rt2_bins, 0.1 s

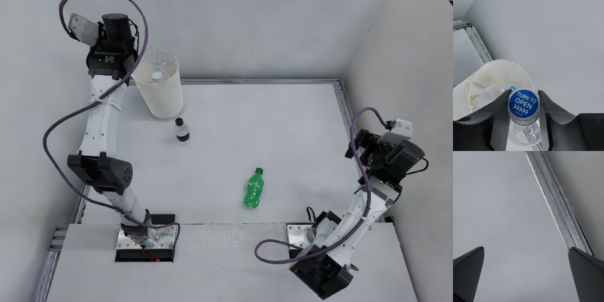R 232 -429 264, 88 -26 -39, -30 -95 -5, 88. L 498 349 444, 77 56 -29, 58 -45 68, 28. Camera -160 18 956, 48 0 -88, 0 -100 0

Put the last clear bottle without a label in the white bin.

0 128 128 128 128 128 128 0 133 129 130 133 127 132 255
